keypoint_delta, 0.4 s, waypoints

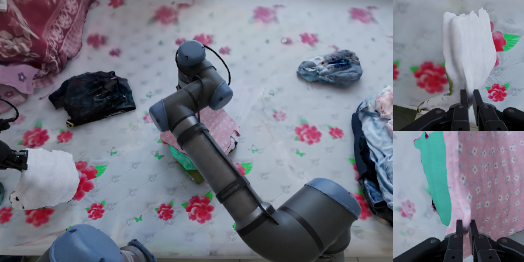R -31 750 512, -5 99 10, 61 11 -79, 9. L -599 759 272, 0 100 0, 96 0 26, 9. Camera 1062, 0 88 48, 100 0 0

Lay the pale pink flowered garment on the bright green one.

R441642568496495512484497528 L500500500490499498507499503
